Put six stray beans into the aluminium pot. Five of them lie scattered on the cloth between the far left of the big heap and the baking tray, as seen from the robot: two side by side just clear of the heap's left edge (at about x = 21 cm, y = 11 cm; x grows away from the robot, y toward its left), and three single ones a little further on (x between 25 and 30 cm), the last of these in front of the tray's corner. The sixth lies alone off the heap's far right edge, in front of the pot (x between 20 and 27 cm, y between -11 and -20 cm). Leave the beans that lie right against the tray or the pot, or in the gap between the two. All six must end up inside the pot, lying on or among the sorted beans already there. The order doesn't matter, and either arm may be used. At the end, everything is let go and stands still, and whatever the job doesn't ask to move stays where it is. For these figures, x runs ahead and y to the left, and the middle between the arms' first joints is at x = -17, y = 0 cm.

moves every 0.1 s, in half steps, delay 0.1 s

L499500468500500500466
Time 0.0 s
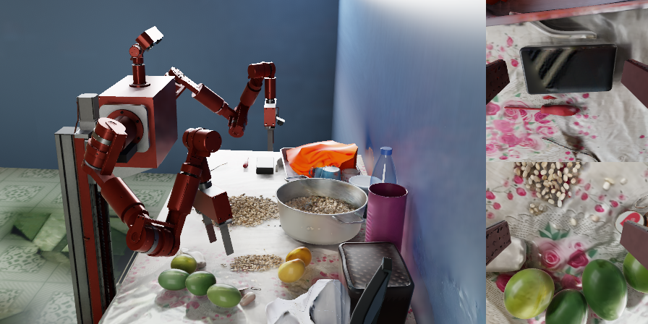C520 R484688591522597500548489413094e452666554 L524686794502600498492498400094e493661822

L498500440500500500466
L499504404500510500481e522480460
L500506375500522500495e527470449
L498508370502532502500
L497510368502540502500
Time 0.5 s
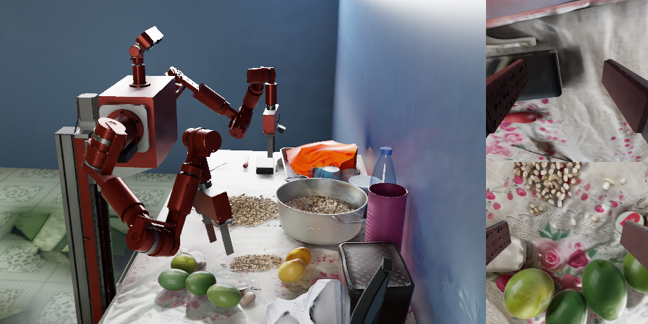C520 R484688591523597500548489413094e452666554 L524687771501600498482498402061e498658810

L499514367502542500500
L499518367502542500500e512472414
L499524369502542502500
L500528373500540502500
L499528404500532500500
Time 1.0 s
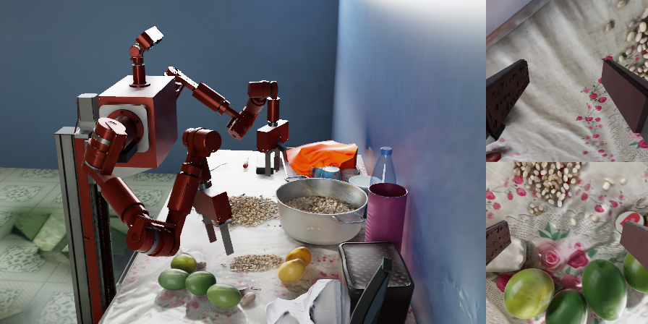C520 R484688591523597500548489413094e452666554 L524693735500600500446500416060e501652788

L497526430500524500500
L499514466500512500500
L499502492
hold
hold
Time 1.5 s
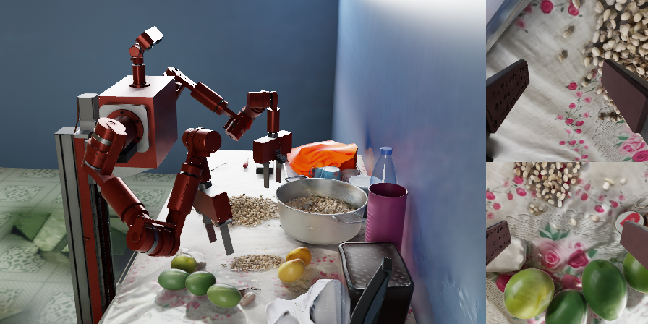C520 R484688591523597500548489413094e452666554 L524697722501600500434500425060e500650777

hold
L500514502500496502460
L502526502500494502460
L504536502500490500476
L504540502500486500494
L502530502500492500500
